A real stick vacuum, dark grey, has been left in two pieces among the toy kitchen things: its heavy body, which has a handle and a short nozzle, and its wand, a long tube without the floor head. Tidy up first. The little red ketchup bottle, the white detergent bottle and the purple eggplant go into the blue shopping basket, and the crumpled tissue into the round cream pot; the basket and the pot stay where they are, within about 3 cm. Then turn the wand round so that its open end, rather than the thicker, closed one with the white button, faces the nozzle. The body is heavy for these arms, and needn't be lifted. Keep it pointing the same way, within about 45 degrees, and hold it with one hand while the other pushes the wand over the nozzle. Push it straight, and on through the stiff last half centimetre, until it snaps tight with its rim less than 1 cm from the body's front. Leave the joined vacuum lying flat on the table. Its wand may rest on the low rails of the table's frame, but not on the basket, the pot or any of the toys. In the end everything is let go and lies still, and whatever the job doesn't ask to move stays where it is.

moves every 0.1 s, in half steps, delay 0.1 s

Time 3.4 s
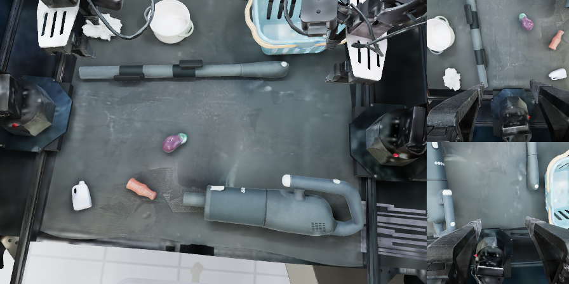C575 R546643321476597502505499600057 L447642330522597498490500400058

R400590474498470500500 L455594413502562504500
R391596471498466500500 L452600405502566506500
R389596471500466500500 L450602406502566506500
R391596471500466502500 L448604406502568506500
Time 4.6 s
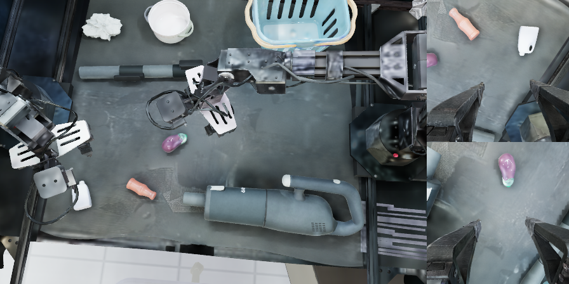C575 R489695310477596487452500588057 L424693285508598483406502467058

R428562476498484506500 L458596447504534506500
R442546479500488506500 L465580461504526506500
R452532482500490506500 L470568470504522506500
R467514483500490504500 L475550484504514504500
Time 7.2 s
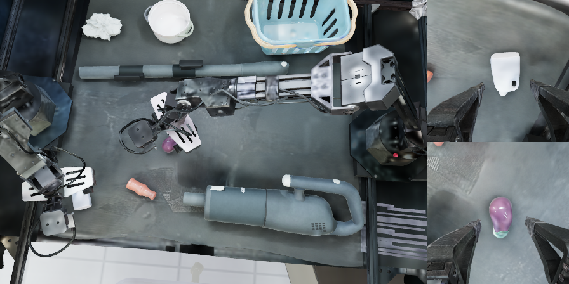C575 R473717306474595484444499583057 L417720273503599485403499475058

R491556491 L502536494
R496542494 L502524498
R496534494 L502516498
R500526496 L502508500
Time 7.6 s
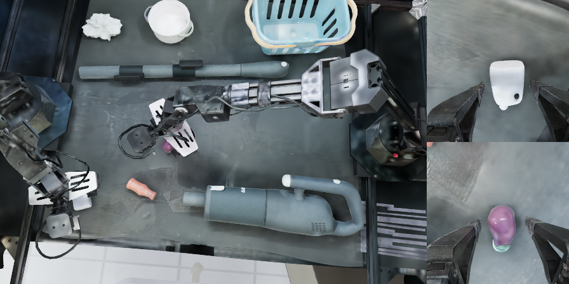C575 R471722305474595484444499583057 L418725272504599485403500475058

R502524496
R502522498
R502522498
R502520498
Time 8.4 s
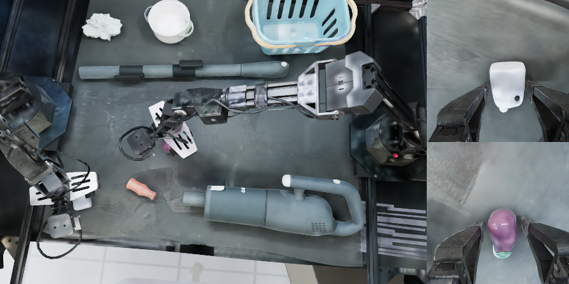C575 R471725305475595484444499583034 L418726272504599485403500475040

R502504500500500498467 L500500500500500500460
R502504500500500498468 L500500500500500500460
R502502500500500500469 L500500500500500500460
R504504500
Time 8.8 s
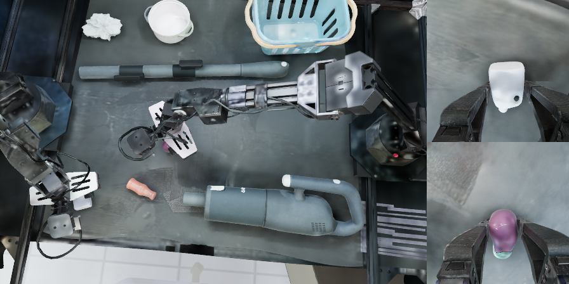C575 R471725305475595484444499583032 L418726272504599485403500475040

R502502500
R504502500
R504502500
hold
R504502500
hold
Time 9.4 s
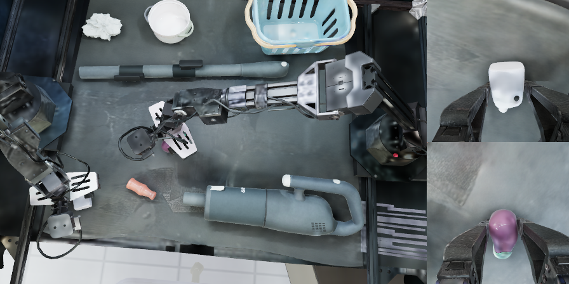C575 R471725305474595484444499583032 L418726272504599485403500475040

R504488500502502498490 L502494502
R504474502502504498490 L502486502
R508436505502510498490 L506468504
R505396510502516502490 L512450503
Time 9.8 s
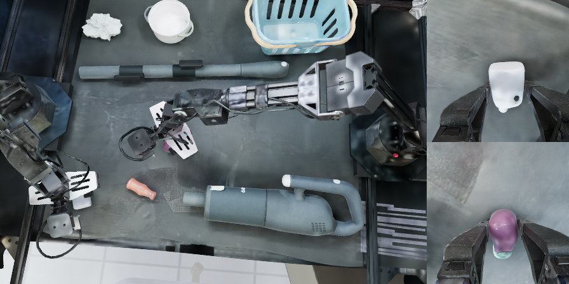C575 R473724305478596485446500584032 L417725273502599486403499475040

R516360529504530504490 L524428504
R530346546506540504490 L533410505498498498490
R558366572508554503490 L552410520498492498490
R578394594508562503490 L567416533498488496490
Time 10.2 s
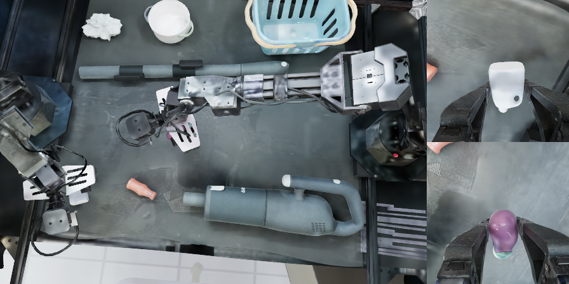C575 R479703309476597493467499594032 L420713275502599487403498474040

R591422615510570501490 L586440545498480496490
R598438623510570501490 L594460551498476496490
R602450616512570499490 L601476554498472496490
R601452614512570499490 L601486556498472498490
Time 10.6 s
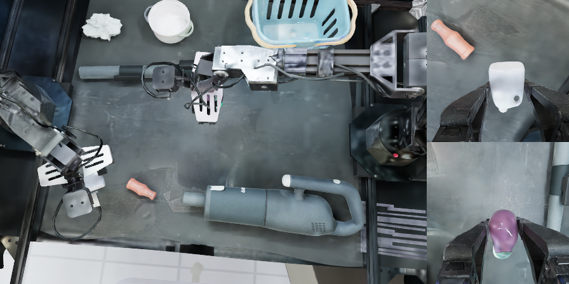C575 R496693328478597508510494599032 L434706285504599487408499462040

R601456614512570499490 L601490556498474498490
R603458614510570499490 L601490558498474498490
R608460618510570497490 L601490558498472496490
R610464618510570497490 L601490558498472496490
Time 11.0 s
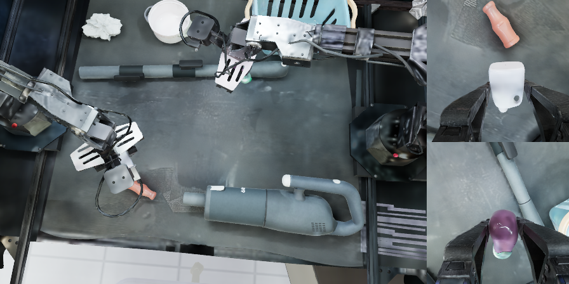C575 R514687347487597521551489585032 L450706295506599487415498447040

R614470617512572497490 L601490560498472496490
R616474617512572497490 L603488560500474496490
R615480615512570495490 L603488562500474496490
R617484613512570495490 L601488562500474496490
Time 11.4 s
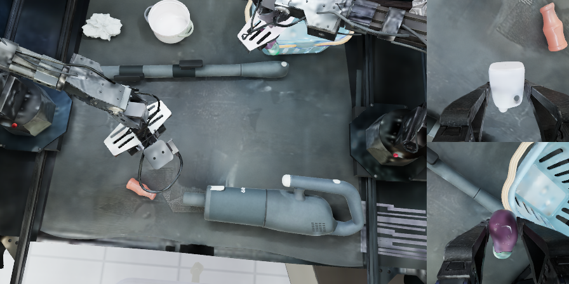C575 R534683366500596529582483555032 L466706305508599488425498434040

R619494611510570495490 L595498561500476496490
R619502609510570495490 L591506559500476496490
R603540588510556495490 L576522548500482496490
R586578567508540495490 L563534539500486496490
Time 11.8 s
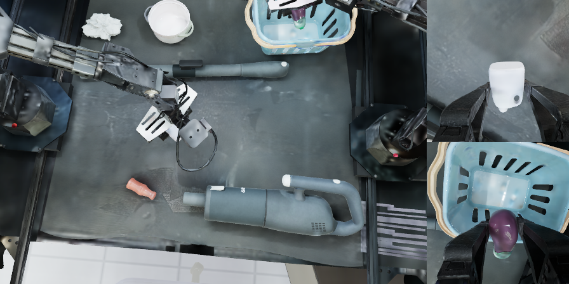C575 R552683382513594530596480520032 L478709313509599489433498426040

R557612540504520496490 L550540526500492494490
R540626523502508498490 L540542519500494494490
R529622514 L533538513500498494490
R525614510 L529534512500500494490
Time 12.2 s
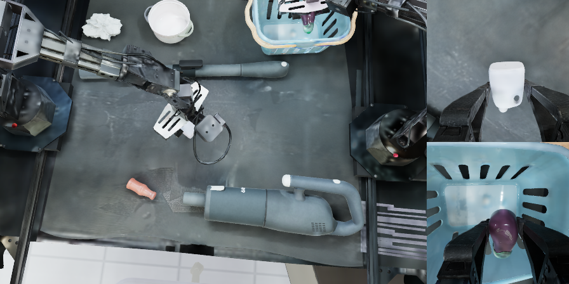C575 R562704388517594530598479507032 L484720317508599490437497422040

R523596510 L527526512500498494490
R521580510 L525520510500498494490
R517556511 L521508508500500494490
R515540509 L519500507500500494490
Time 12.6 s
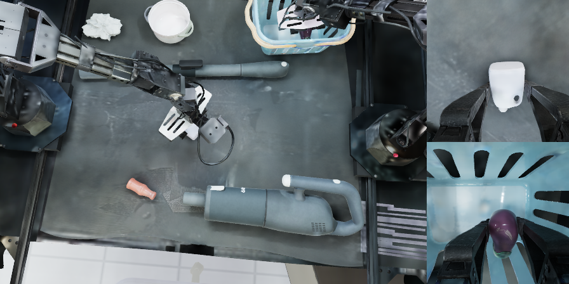C575 R564718388517594531598479508032 L486726318509599490437498422040

R511522509500502498515 L515500509500498496518
R509512507500502498515 L515498507500498496518
R507506508500502496512 L515498507500498496515
R507506508 L513492507
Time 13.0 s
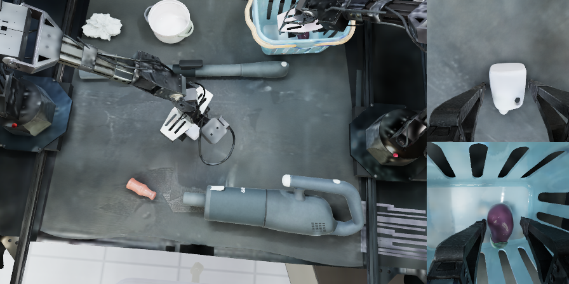C575 R565720388518594530598479508045 L486726318510599489437498422056

R507506508 L513492507
R505502510 L513492507
R503502510 L511492507
R501500508 L508492505
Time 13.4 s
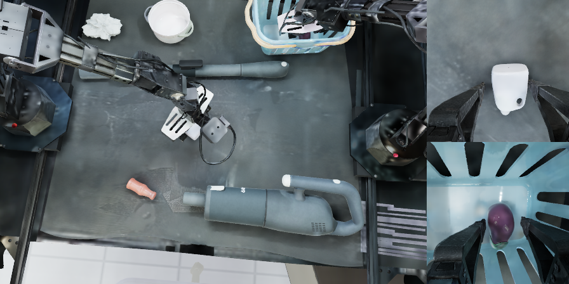C575 R566721388519593530597478507045 L487726319510599489438498422056

R498498506 L506494502
L504494498
L502496498
L502496498
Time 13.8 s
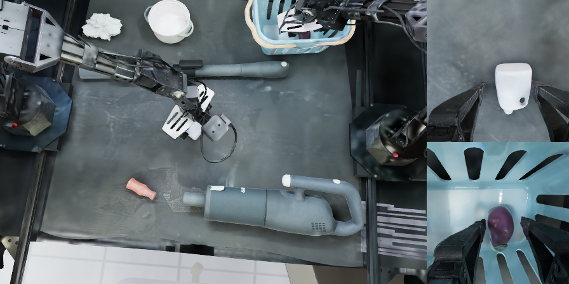C575 R566721389519593530597478507045 L488726319511599489438498422056

L502496498
L502496498
L500496498
L500496498
hold
R498486498 L498488500
R496476498 L498478502
R486438499 L492452505
R478406502 L491430509
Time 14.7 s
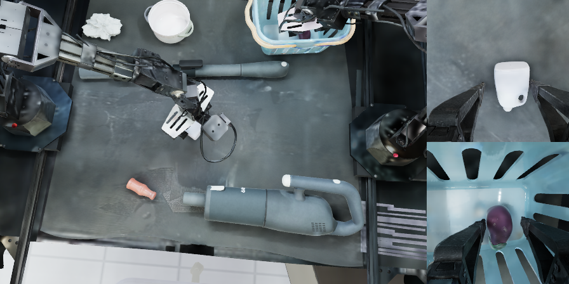C575 R566718389521593529597477506045 L487723319510599489437498422056

R470372498 L476412528500496498500
R463356495 L460404547502492498500
R446360474502492506512 L436426575500486500500
R432372453500486506512 L415454591500482502500
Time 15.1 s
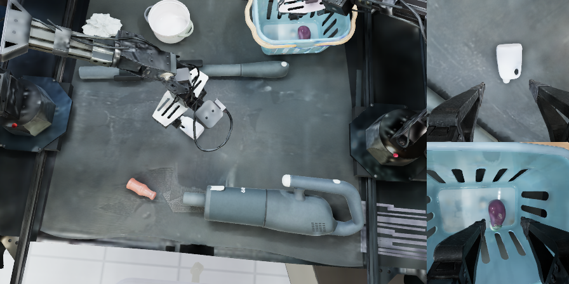C575 R561696388520593529597477506050 L482707325513599490439500420056

R410416423499474508507 L406478600500478504500
R398452402497468510500 L403488598500478504500
R391480390497464510500 L401494596500478504500
R391490388497462510500 L399498594498478504500
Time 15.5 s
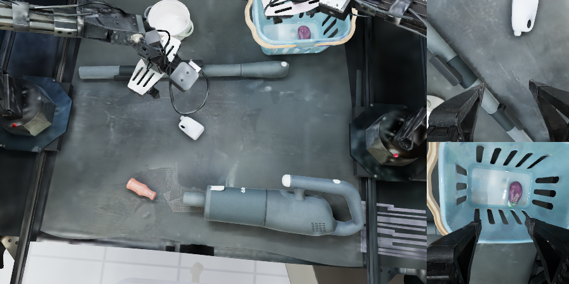C575 R545687373511595530596481523057 L467702343515599492450501414056

R391500388497464510500 L399504594498478504500
R391508388497464512500 L399508592496478504500
R395528390497464510500 L401512592496478504500
R395538392497464510500 L401514590496476504500
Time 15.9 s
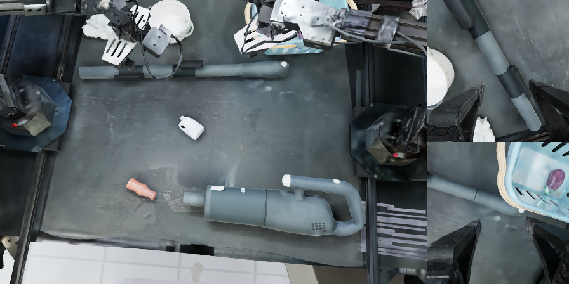C575 R528688356501596530590487541057 L453701358516599494459501409056

R397548394495464510500 L401518590496476504500
R399554394495464510500 L402520586496478504500
R404558397495466508500 L408524580494478504500
R408560401497466508500 L416524573494480504500
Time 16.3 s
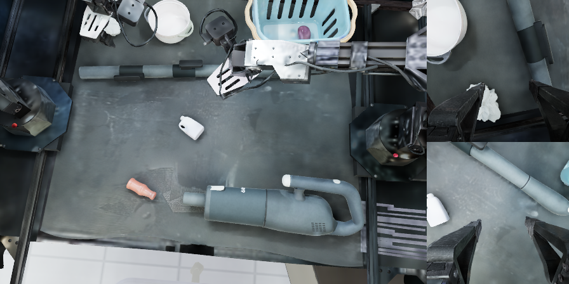C575 R509698336489596525579493561057 L436701377517599497472502404056

R417552412497470508500 L427524560494482504500
R426546422497472508500 L436526551492484505500
R441534436497476508500 L451522542494488502500
R452526448498480506500 L461518535494490502500
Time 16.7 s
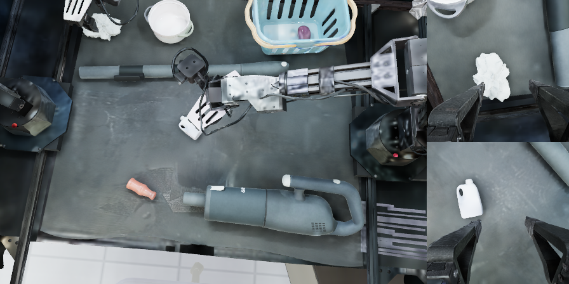C575 R496708323482596521568497573057 L425704387516599497481501402056

R465516463498486504500 L474514524494492500500
R474508472498490504500 L481514518494494500500
R483500483498494504500 L489512507
R491496489 L496512500
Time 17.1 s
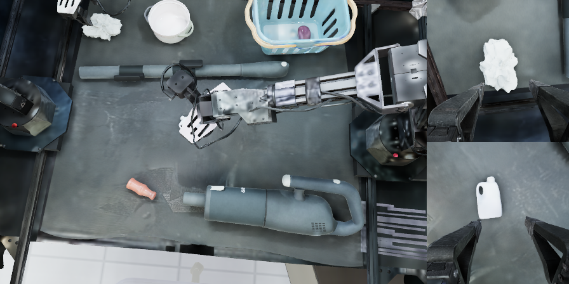C575 R492711318480596520565498576057 L421704391516599497484500401056

R493494489 L498512498
R495494490 L498512498
R495494492 L498512498
R495494492 L498512498
R495494492 L498510498
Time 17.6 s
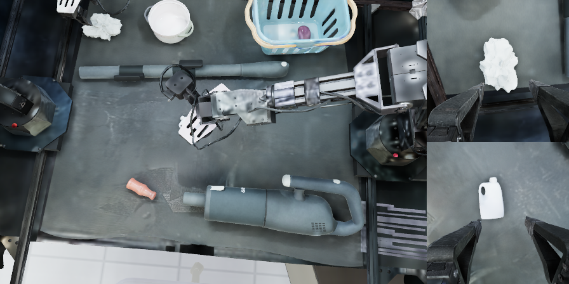C575 R492711318479596519564499577057 L421705391516599497484499401056

R498494494 L498506500
R498496498 L498504500
R498496500
R498496500
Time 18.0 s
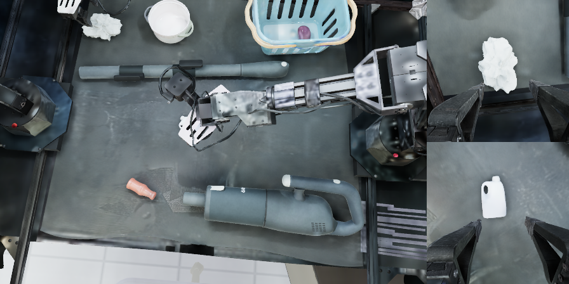C575 R491710317478596519563499577057 L421705391516599495485498401056

R498496500
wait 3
R492504497 L510508501
R484510495 L522520504
R476534496 L539540509
R476562500502502498500 L553560508
R480568504 L542568501
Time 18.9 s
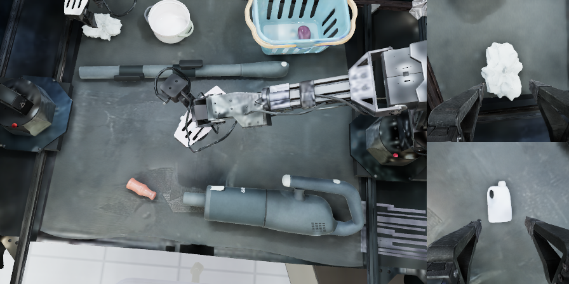C575 R487714317477596519563500577057 L425712392516599495485498401056

R485566509 L530566498
R489554509 L515558493
R493546511 L509552487
R497534510 L505538486
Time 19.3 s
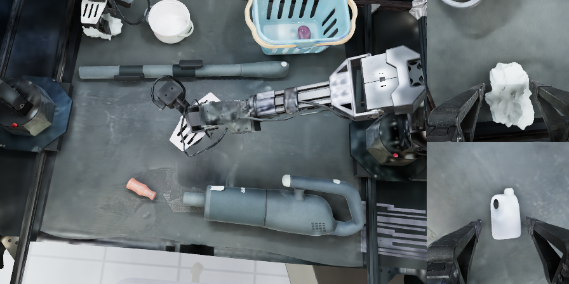C575 R485722317477595519563499578057 L430721394517599497486499401056

R499526512 L503528486
R501518510 L501518486
R501514510 L499510486
R503512508 L499506486
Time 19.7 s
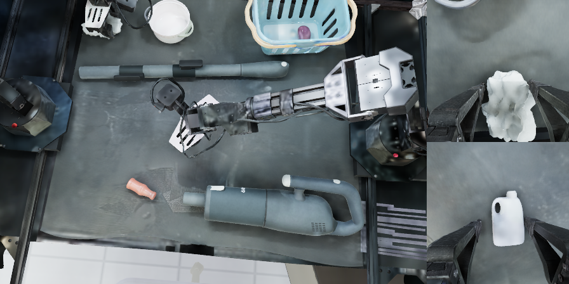C575 R484724317477595519563499578057 L430724394517599497486499401056

R503512510 L499504486
R503510510 L499506486
R503510510 L499506486
R503506508500502498460 L501502490500500502460
R500506504500502498460 L501502492500500502460
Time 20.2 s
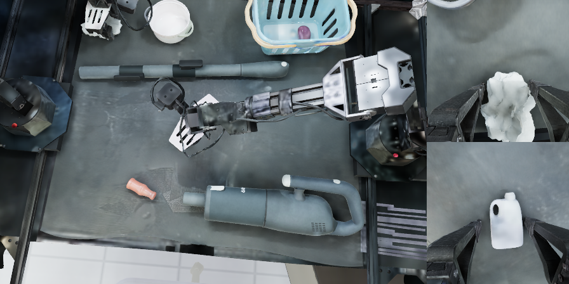C575 R485725318478595520564499577044 L430725392516599496485498401043

R502504500500500498460 L500500496500500500460
R502502500500500498461 L500500498500500500460
R502504500500500498461 L500498500500498500460
R502502500498500500461 L498498500500498500460
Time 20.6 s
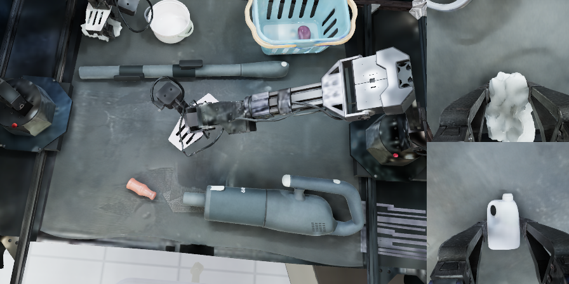C575 R484725318478596520564499577040 L430725392516599496485498401041

hold
hold
hold
hold
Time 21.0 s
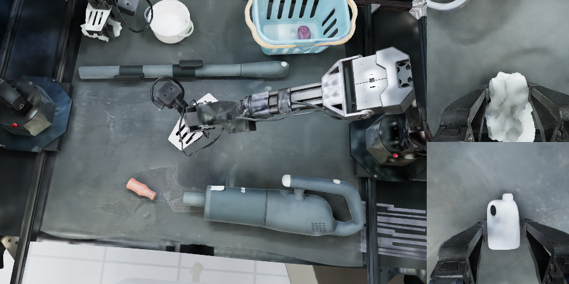C575 R484725318478596519564499577040 L430725392516599496485498401041

hold
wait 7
R504488500 L502494500
R504474502500502498490 L502490500
R506438504502504498490 L502474500
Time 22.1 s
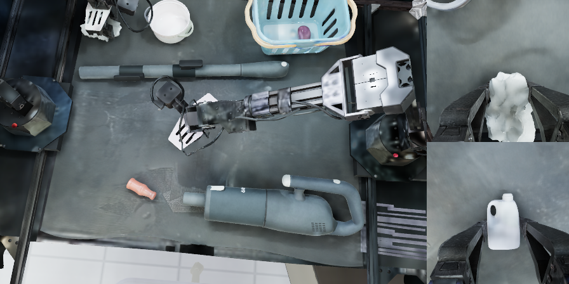C575 R485725318479596519564499577040 L430724392516599496485498401041

R505402508502506500490 L504462504
R503358514500508506490 L511440507
R510336521501510508490 L513426509
R534346545501518508490 L521410508
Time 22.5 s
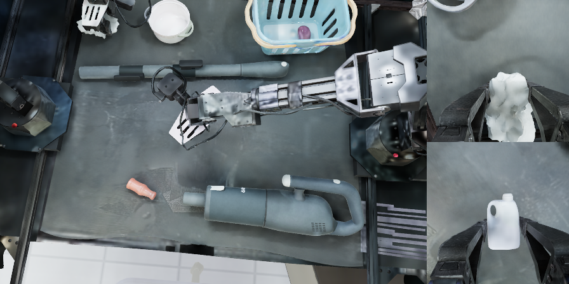C575 R488709320482596520567497574040 L430716391515599495486497401041

R558362568500524506490 L529402508
R581400590500530504490 L551410510504498494490
R600432600500534502490 L569424513503496490490
R607452604500536502490 L589446515503492488490
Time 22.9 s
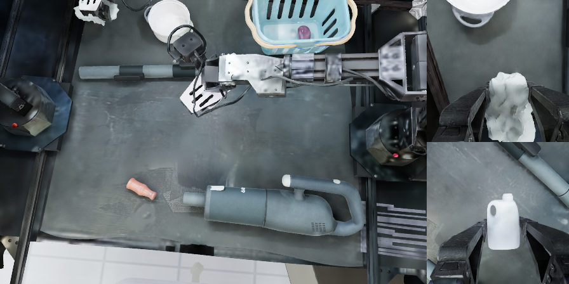C575 R501691334483596523578499562040 L436702392517598496488498401041

R608458602502534502490 L602464516503490486490
R608464602502534502490 L609482513501490484490
R608466602500534500490 L612490517501488482490
R611472604500534500490 L612492517502486480490
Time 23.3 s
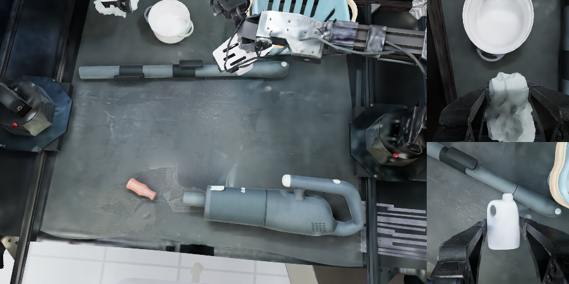C575 R520685353488596526590499544040 L452697394525597498496499400041

R611478606500534500490 L612492517502484478490
R611484604500534500490 L612492517502480474490
R611488604500534500490 L612494517502478472490
R608498602500532500490 L591516515504478472490
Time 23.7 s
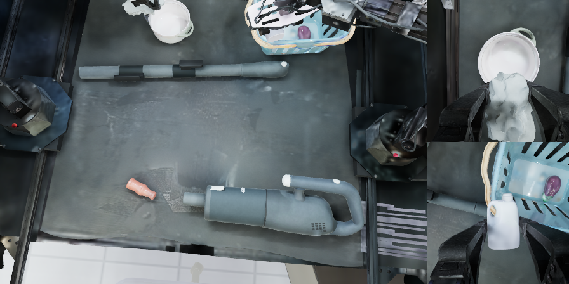C575 R539682372494596528597499524040 L470697397538592503509500400041

R604508600500532500490 L575538512504478472490
R576550578500524500490 L541554505502482480490
R552588554500518500490 L514564501501486486490
R520620523500506498490 L500560498499492490490
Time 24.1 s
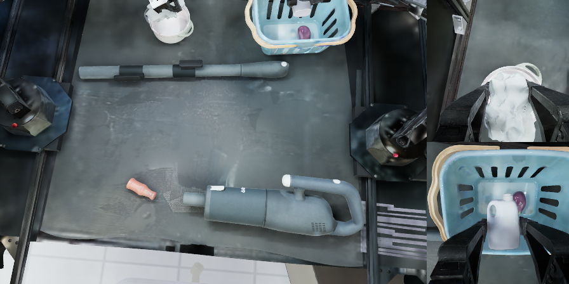C575 R554687386497596529600500509040 L478703398549587509519500402041

R503630508 L496554498499494492490
R496624500 L494544498500496496490
R494614498 L494536502500496496490
R494594496 L494526504
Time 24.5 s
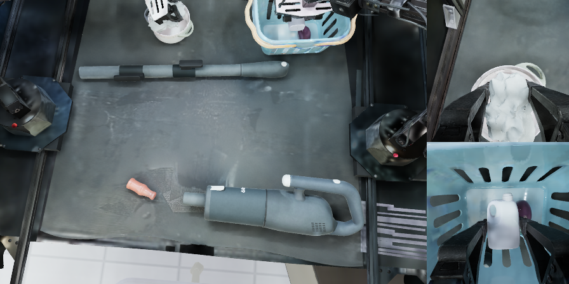C575 R555710389498595530600500506040 L478711396553584510522498402041

R494578494 L494522506
R496554494 L494516506
R496538494 L494512506
R498524494498500498514 L496508506500498500517
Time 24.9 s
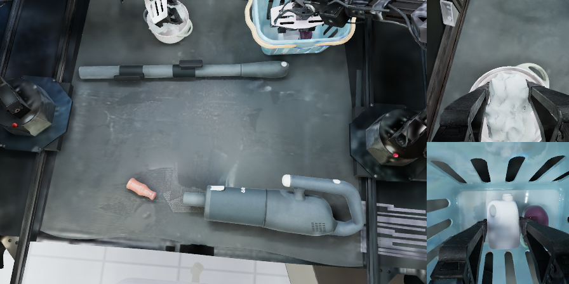C575 R555720389498595530600500507040 L478712396554584511522498403041

R498514494498500498511 L496508506500498500517
R500508494498500498509 L496508506502498502514
R500506494 L496508504
R500506494 L498504502
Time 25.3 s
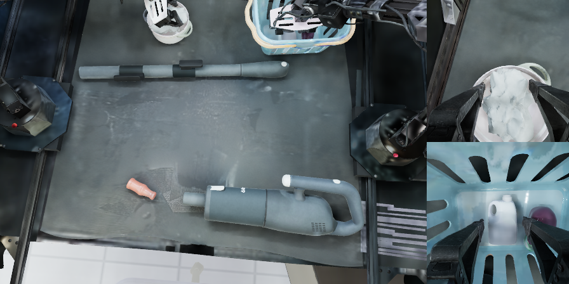C575 R554721389498595530600500506050 L478713397553584511523499403056

R500506494
R498506494
R498502496
hold
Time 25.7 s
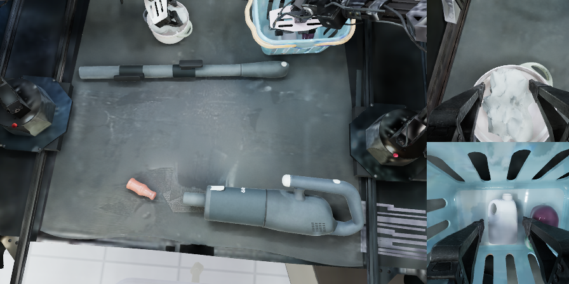C575 R554722389499596529600499506050 L478713397553584512523499403056

hold
hold
hold
hold
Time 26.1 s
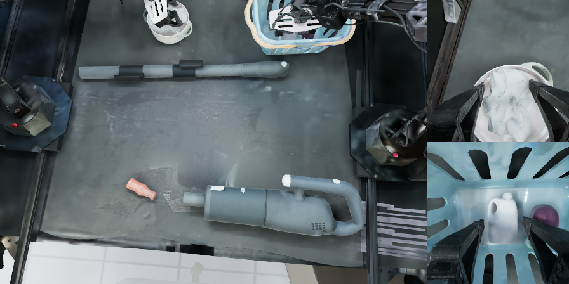C575 R554722388499596529600499506050 L478713397553584512523499403056

hold
R500486502 L500494498
R502472502 L500488500
R500432504 L502468498
R499392508 L502450500
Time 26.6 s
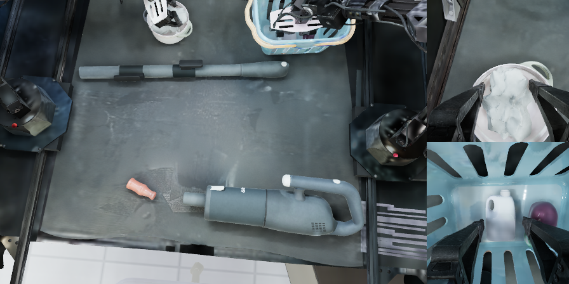C575 R555719387501596527600498506050 L477714397551585511524498403056

R499358510504498504500 L496422494502504502500
R501340508 L487404489502506506500
R478350480506494504508 L466408473501510516500
R456368449506486506508 L449420458502516526500
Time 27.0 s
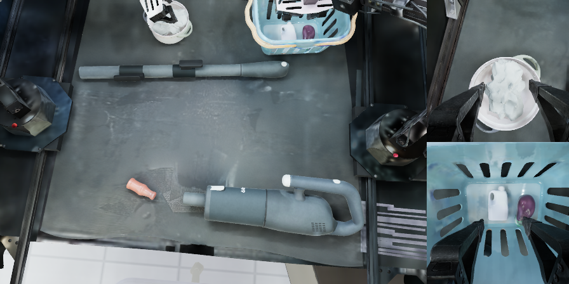C575 R555696387500596528600498507053 L472704394546588508523497403056

R421414414506474506505 L440436451500518530500
R401452393507470508500 L442446446500518530500
R395480386506468506500 L446454452500516528500
R396490384508468505500 L452458456500514524500
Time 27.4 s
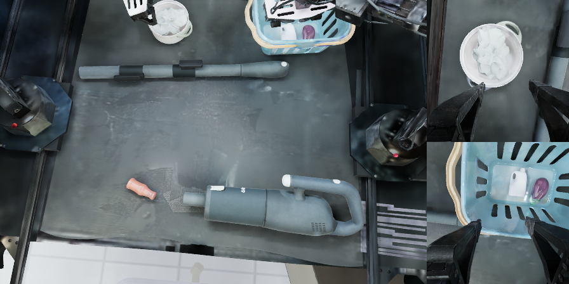C575 R540686369493595530597500523057 L460696385528596503515498401056

R402500383508468505500 L459464463500512520500
R402508383506468506500 L465468467499510518500
R403518385506468504500 L472474472501508514500
R401524386506468504500 L480478477501508512500
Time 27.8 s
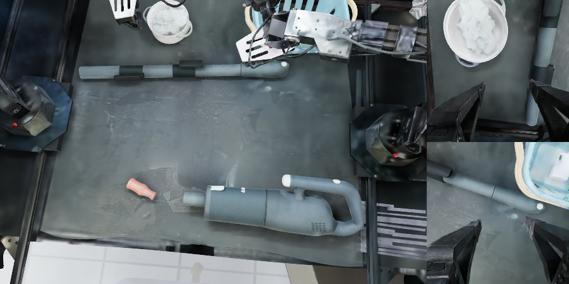C575 R523688347485594531591501541057 L453692379516599500510498401056

R397524388508468505500 L489480485501506508500
R395528388506468506500 L491486489500504504500
R395530388506468506500 L500486494
R395528388506468506500 L504488496
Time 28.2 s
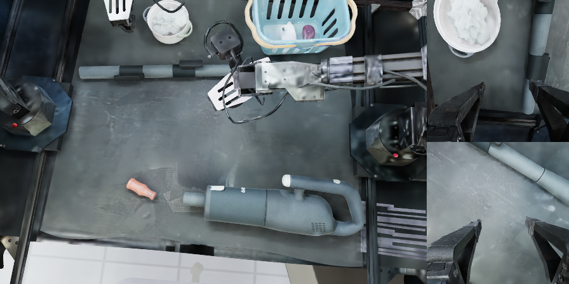C575 R506694326478593530582501558057 L450691377512599499508498400056

R395528388507468508500 L504490496
R395530386507468508500 L504492496
R393528386507468508500 L504492496
R392528384505468508500 L504492496
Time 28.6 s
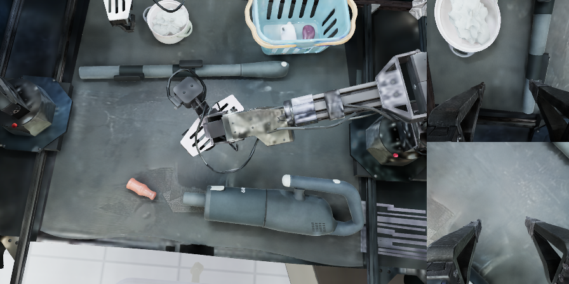C575 R488702306471591528569500572057 L450691377512599499508498400056

R397524388505468508500 L504492498
R397522388505468508500 L504494498
R408516401505472508500 L502496500
R419512410505476508500 L502496502
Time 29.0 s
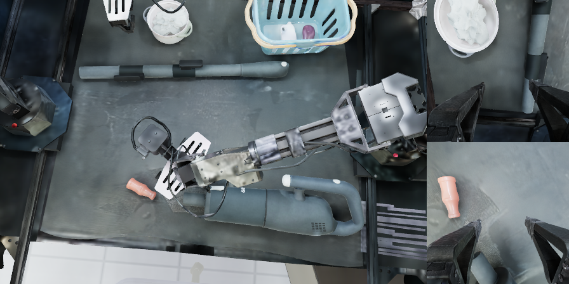C575 R472709286464590524554499584057 L450690377512599499507498400056

R432504431502482506500 L502498502
R443500444502484506500 L502498502
R459492463500490506500 L502498502
R468486472500492506500
